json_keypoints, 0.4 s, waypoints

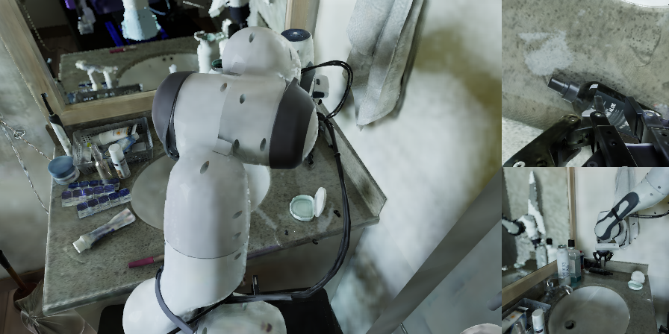R 589 -276 96, 9 -11 -99, 84 54 1, 26. Camera -196 -47 853, 66 -8 -75, -11 -99 1
{"arm": {"points": [578.1, -262.4, 215.2, 569.3, -288.4, 96.1, 607.9, -263.7, 96.7]}}

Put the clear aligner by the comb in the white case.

{"arm": {"points": [729.0, -288.6, 177.7, 738.9, -320.5, 60.2, 761.3, -280.2, 60.1]}}
